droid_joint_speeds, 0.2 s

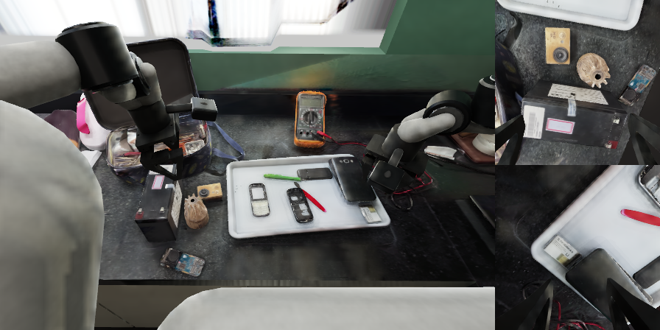R joints -43 82 -46 -127 -16 -20 -75, 399 -221 120, -4 6 -100, 61 79 3, 46. L joints -48 78 -41 -140 13 61 -69, 413 201 177, 1 -17 -99, -97 -25 4, 89. Torso joints 688. Base. Camera 66 59 523, 69 -1 -72, 0 -100 1

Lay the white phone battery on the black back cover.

[0.10, -0.12, 0.11, 0.20, -0.30, -0.80, 0.01, 0.48, 0.00, 0.00, 0.00, 0.00, 0.00, 0.00, 0.00, 0.00, 0.000, 0.000, 0.000, 0.00]
